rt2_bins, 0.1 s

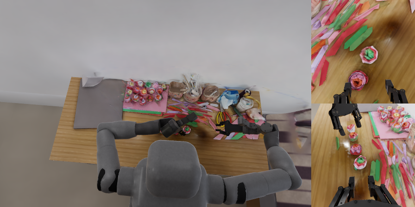R 340 -296 172, 5 94 -35, 100 -5 0, 24. L 325 -84 143, 26 -35 -90, -80 -60 0, 60. Camera 8 59 1328, 37 2 -93, 9 -100 1

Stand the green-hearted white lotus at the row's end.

1 128 128 128 128 128 128 171 128 128 128 128 128 128 42
